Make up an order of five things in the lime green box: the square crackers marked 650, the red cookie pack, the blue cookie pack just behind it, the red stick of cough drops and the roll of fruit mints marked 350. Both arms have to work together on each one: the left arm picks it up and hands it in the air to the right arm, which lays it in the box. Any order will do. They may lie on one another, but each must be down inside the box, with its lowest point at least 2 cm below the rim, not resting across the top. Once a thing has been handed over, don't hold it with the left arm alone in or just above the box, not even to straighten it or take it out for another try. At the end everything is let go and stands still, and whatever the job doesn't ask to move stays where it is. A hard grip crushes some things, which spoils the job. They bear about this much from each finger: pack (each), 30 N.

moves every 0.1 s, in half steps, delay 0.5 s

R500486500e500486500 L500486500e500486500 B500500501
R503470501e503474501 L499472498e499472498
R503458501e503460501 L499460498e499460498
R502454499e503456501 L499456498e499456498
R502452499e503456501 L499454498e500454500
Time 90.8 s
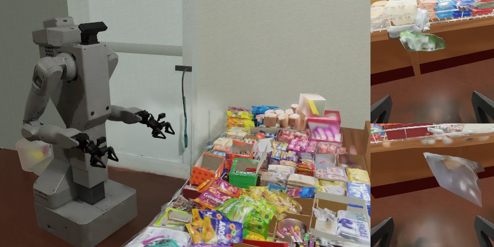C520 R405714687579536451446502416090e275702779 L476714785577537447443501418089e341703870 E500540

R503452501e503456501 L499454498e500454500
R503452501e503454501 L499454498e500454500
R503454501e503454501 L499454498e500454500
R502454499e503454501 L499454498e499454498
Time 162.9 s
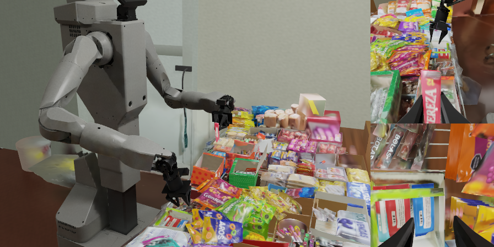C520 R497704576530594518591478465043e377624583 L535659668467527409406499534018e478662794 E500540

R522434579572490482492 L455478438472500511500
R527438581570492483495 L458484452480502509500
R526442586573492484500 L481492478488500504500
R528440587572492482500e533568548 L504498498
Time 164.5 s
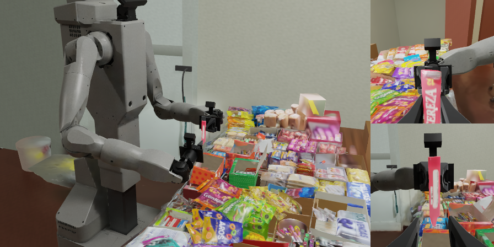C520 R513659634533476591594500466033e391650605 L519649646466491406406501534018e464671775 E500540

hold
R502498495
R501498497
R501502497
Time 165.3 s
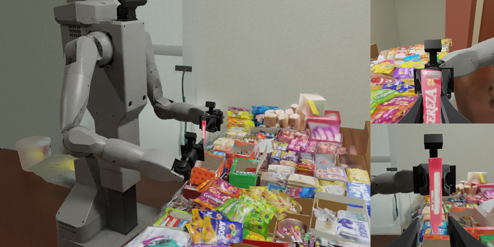C520 R514659637533475591594500466033e392651606 L519649646466491406406501534018e464671775 E500540

hold
hold
hold
hold
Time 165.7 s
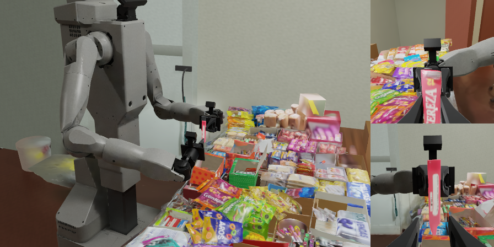C520 R515658636533475591594500466033e392650606 L519649646466491406406501534018e464671775 E500540

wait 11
R504504512
R509504520
R515504542
R520504558
R521504561
R519502553
R512502530500500500495
R506500515500500500495
R502504504500500500492
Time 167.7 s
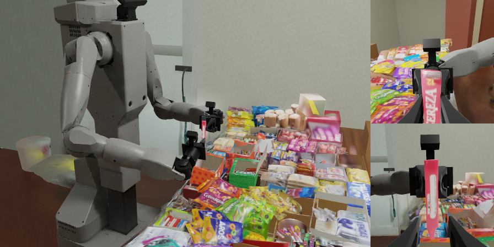C520 R517658639534475590593500464033e393651607 L519649646466491406406501534018e464671775 E500540

R501506502500500500492
R499506503498498501492
R499506503498500501492
R501506502500500500492
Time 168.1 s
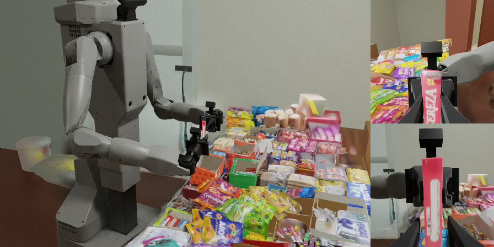C520 R520658648534473590594500465029e395653610 L519649646466491406406501534018e464671775 E500540

R501506502500500500495
R500506500500500500495
R499506498500500500506
R500506500 L498504501500500500520
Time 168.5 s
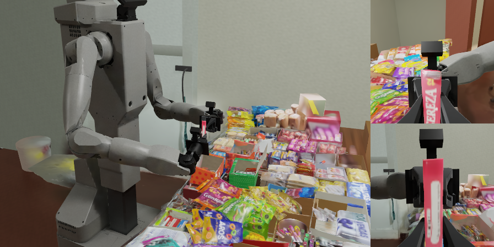C520 R520657649533474590594500465019e395653610 L519649646466491406406501534018e464671775 E500540

R500506500 L498502501500500500519
L500502500500500500512
L500504500
L500504500
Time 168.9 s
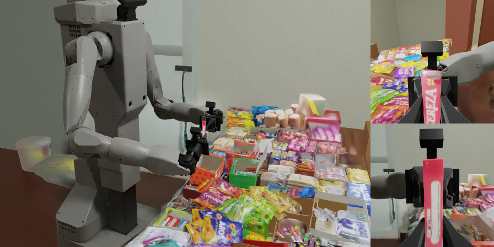C520 R520657649533474590594499465018e395653610 L519649646466491406406501534018e464671775 E500540

hold
hold
R497504495496500502500 L503504505
R494508489493500504500 L503504510
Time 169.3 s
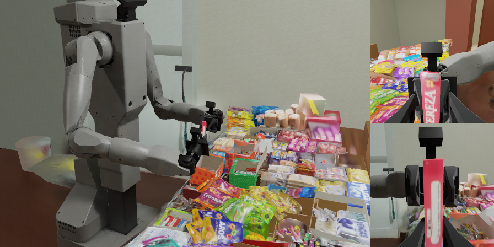C520 R520658648534474590594500465018e395653609 L519649646466491406406501534036e464671775 E500540

R481518460476498511500 L512506535503500501500
R467528429459500517500 L520510559506500499500
R459530397446500522500 L533522596519500492500
R471514416462502514500 L522522567517500493500
R467518413456500515500 L524526583522502490500
R454534402441500525500 L521532591530502488500
R462528429458498518500 L516530580527502488500
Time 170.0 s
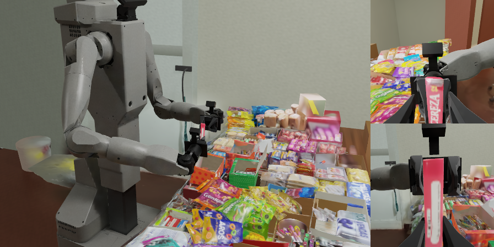C520 R517662646533486593594501467018e393650606 L520649650466492406406501534036e464670778 E500540

R461520405453502518500 L529536589531500486500
R478512437468502513500e486474478 L516528564524502489500
R469518426458498515500e485468476 L512530573528504489500
R476520451473500512500 L513528563525502491500
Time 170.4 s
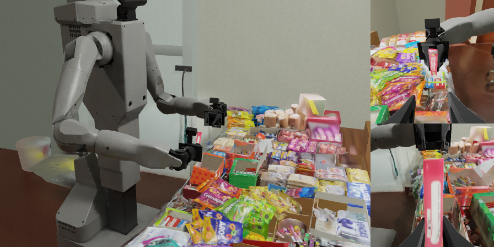C520 R510667629533521592594502466018e386638593 L525652665465506407406502535037e468667791 E500540

R460532429459498520500 L519532578529502487500
R473516446473500512500 L519526565526500489500
R467516418458500515500 L520532580532500487500
R478510442470500512500 L517526566524500489500
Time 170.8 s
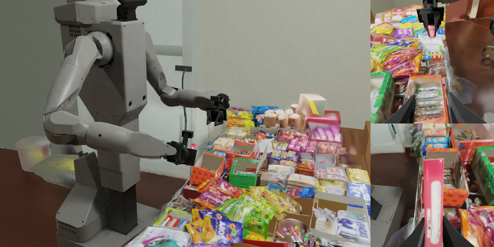C520 R503671613529552581594503465018e381628585 L529658681465526410407503537037e473660806 E500540

R468516424457500516500 L518530581529502487500
R477512449473500512500 L517526566524502489500
R468518428461500516500 L518530581532502487528
R479512448473500510500 L516526564525500491528
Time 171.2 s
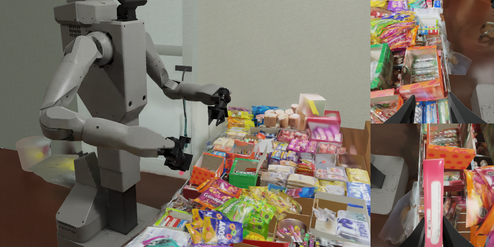C520 R496678601520573565594506465018e379623582 L532663694467545417408503538037e476653817 E500540

R469518426460500515500 L519530583532502487515
R478512451473500512500 L516526564525502491500
R478524442468500513500 L520532584532502487500
R486518465481500508500 L516524564524500489500
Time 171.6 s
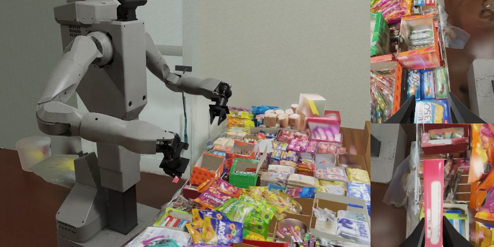C520 R491682589511589544593506464018e378617579 L536667708471562427408504540043e479645828 E500540

R477532449472500511500 L518534588534502487500
R478550455474500511500 L526542616545502483500
R481562460480500509500 L531550638552504479500
R495554482493502504500 L534552631548502479500
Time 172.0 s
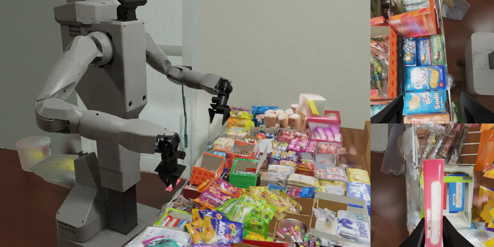C520 R485686577502597522593507463018e378614577 L540672722476577441409503541063e482635836 E500540

R499552498 L528558616542502482500
R500544504 L517574586533502489500
R497538504 L511586562524500494500
R498526501 L507576530510498497500
